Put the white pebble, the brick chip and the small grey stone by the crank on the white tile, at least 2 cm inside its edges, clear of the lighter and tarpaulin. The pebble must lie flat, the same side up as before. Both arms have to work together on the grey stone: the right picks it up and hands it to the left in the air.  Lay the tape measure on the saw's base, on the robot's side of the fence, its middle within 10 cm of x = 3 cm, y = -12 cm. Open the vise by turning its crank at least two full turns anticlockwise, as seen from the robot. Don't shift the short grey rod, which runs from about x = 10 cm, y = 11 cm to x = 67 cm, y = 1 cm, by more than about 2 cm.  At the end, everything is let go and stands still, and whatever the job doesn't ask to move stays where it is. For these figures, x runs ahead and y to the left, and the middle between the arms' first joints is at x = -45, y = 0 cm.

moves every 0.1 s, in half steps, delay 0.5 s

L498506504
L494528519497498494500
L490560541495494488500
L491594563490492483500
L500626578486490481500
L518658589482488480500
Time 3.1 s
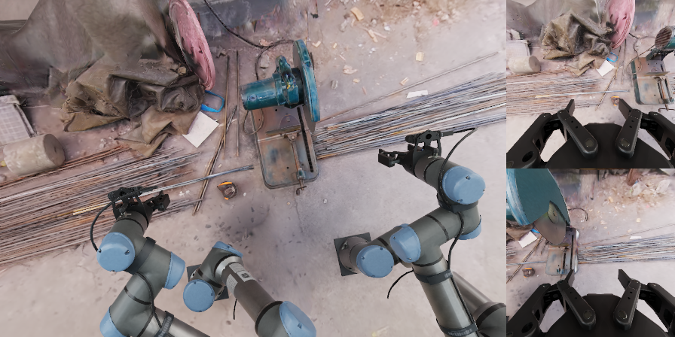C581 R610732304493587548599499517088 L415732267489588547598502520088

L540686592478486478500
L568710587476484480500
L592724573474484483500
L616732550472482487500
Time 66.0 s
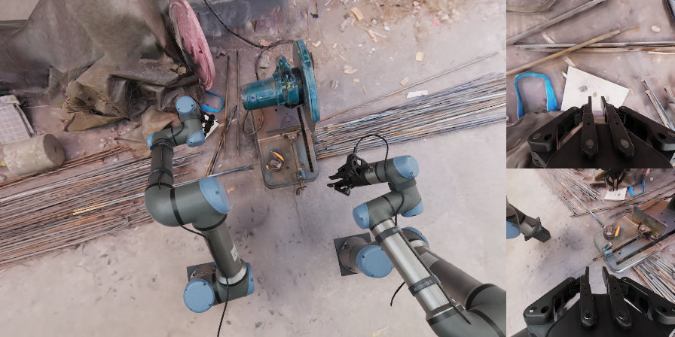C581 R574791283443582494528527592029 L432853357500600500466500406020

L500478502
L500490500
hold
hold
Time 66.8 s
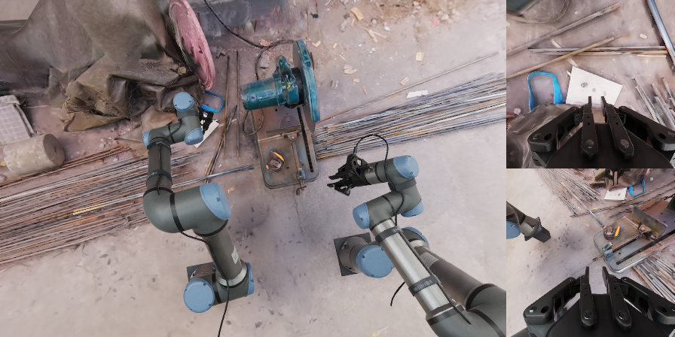C581 R574791283443582494528527592029 L432844357500600500466500406020

R495520490493502493500
R490532485487504487500
R490544481482506482500
R487554475480506478500
R489562469479508474500
R490570463477508470500
R494574460478510464500
R495578458479510458500
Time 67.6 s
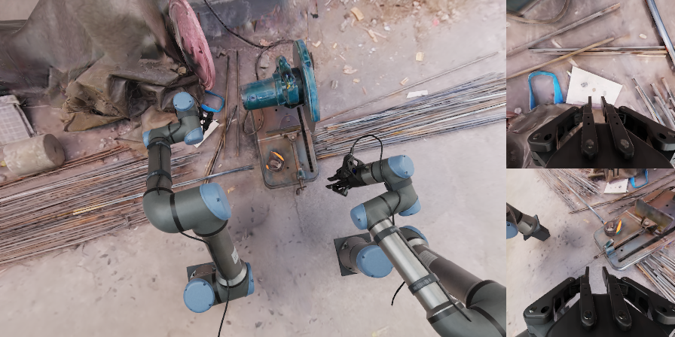C581 R572796281448585489532531589029 L432844357500600500466500406020

R501580454483512454500
R507580451484512449500
R513578452490512447500
R519576456496510444500
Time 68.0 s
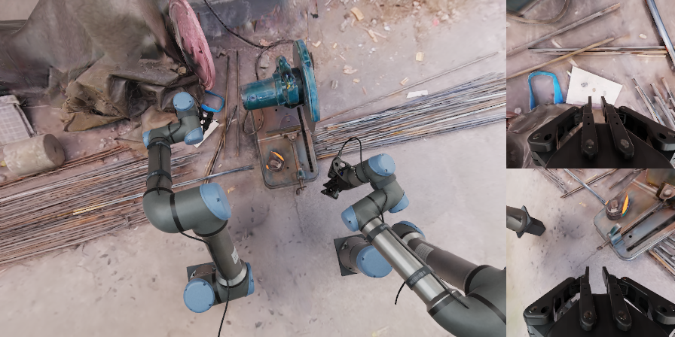C581 R571808275464591479543536583029 L432844357500600500466500406020

R526572459504510443500
R530566463510508441500
R533558470518508442500
R536550478526504443500
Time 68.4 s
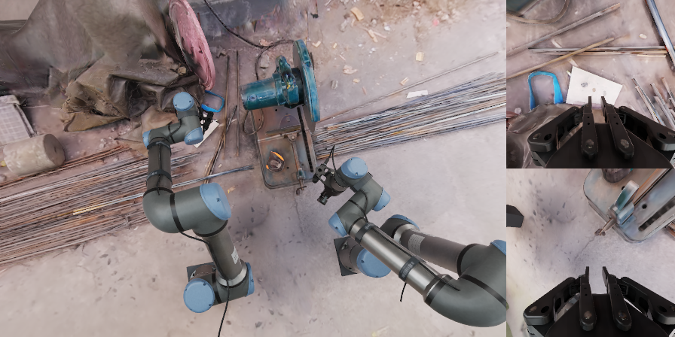C581 R571822266491595472559528575029 L432844357500600500466500406020

R537542488534502446500
R534534496541498449500
R529526505547496455500
R522518514552492462500
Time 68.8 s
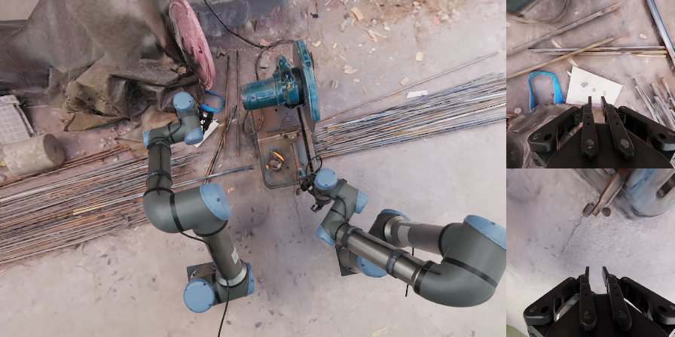C581 R577835260525594476569500572029 L432844357500600500466500406020

R514512521555488468500
R507504527558486474500
R497498530560482479500
R485492532559478488500
